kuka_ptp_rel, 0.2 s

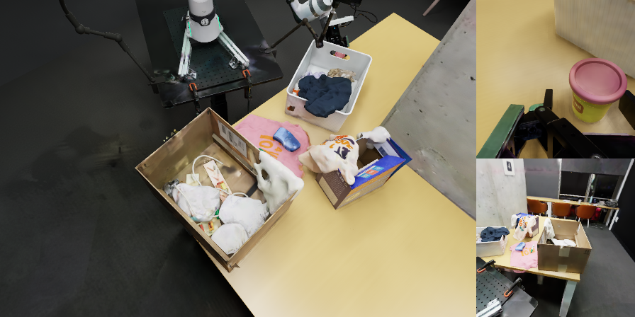R joints -62 -86 136 -78 -24 141 -55, 239 669 26, 87 5 -49, 4 -100 -2, 73. Camera 1275 -174 1221, -44 12 -89, 27 96 0

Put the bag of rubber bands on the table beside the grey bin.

PTP_REL {A1 3.17, A2 3.88, A3 0.17, A4 -4.13, A5 0.17, A6 -0.95, A7 -0.28}
GRIP(80.0)
